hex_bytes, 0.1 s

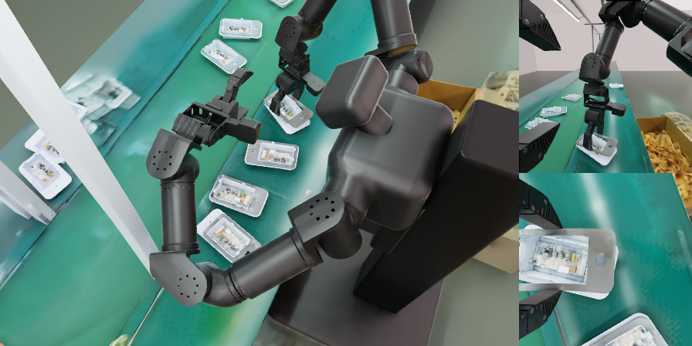R 90 1177 959, -4 100 3, -71 -1 -70, 93. L -31 831 744, 42 30 86, -13 95 -27, 108. Camera 1219, 0 86 50, 100 1 0

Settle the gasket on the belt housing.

7EF7B079D80780B8B22F9800800800800800800000
